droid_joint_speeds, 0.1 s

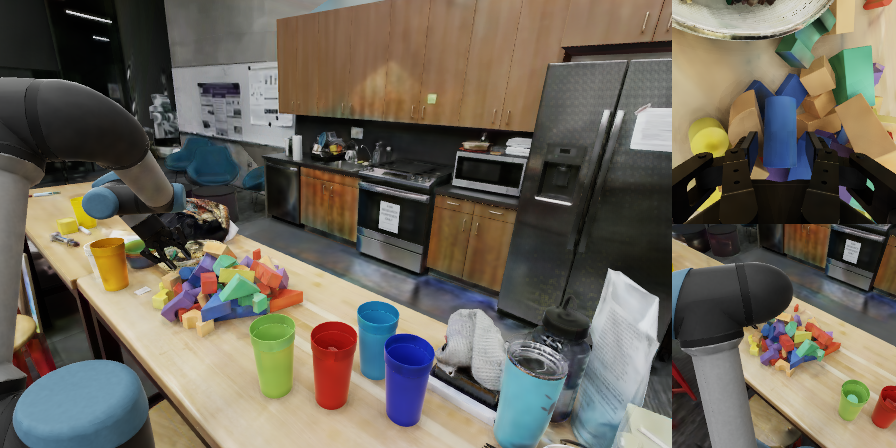R joints -137 -54 87 -118 -123 0, 485 452 102, 32 -44 -84, 60 -59 54, 43. Camera -145 -393 562, 84 42 -33, 46 -89 2

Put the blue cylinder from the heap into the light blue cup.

[-0.03, -0.01, 0.16, -0.16, 0.00, -0.03, 0.49]
